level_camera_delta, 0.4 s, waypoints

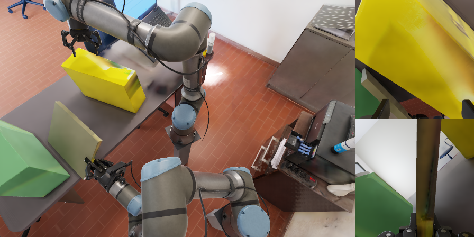R -396 783 212, -78 0 63, 46 69 56, 20. L -417 571 633, -5 90 -42, 95 17 25, 88. Camera 881, 0 88 47, 100 0 0

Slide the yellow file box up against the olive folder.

R440473486547500463481 L587532574468536494500
